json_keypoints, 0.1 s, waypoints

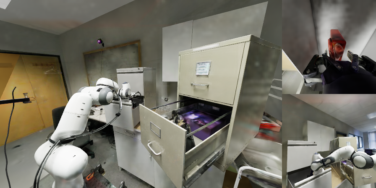R 752 203 191, 26 3 -97, -10 100 0, 75. Camera -84 -493 639, 81 53 -24, 54 -84 -5
{"arm": {"points": [720.5, 198.9, 306.6, 756.3, 155.0, 190.6, 746.8, 250.0, 190.9]}}

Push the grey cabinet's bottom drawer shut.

{"arm": {"points": [716.2, 196.3, 311.6, 752.3, 153.4, 195.1, 742.7, 249.1, 196.5]}}
